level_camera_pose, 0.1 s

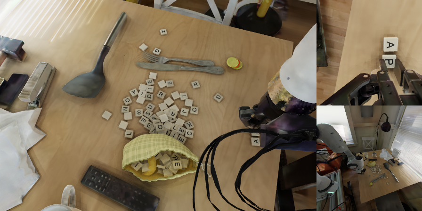R 236 523 204, 0 100 1, -100 0 7, 17. Camera 539, -1 89 45, 100 1 0
R559631301500600501400500507017

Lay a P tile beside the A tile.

R559631301500600501400500507000
